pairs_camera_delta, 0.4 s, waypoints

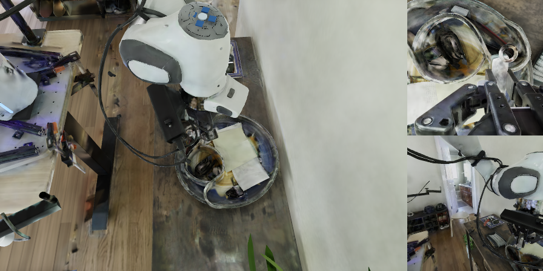R -5 -11 673, -1 44 90, -36 -84 41, 18. Camera 700, 0 -45 -89

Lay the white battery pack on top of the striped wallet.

position x=-34 y=-119 z=+62 rotation rx=-0.5 ry=+0.4 rz=+0.2 grip=-18
